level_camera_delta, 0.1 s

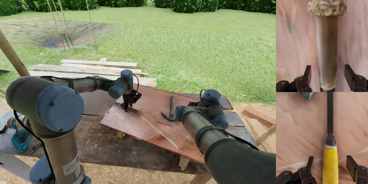R 362 724 461, 0 100 0, 89 0 45, 56. L -71 727 652, -1 100 -1, -54 -1 -84, 57. Camera 844, 0 65 76, 100 0 0

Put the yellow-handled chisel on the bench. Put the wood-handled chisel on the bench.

R500501500500501500460 L500502500500500500460
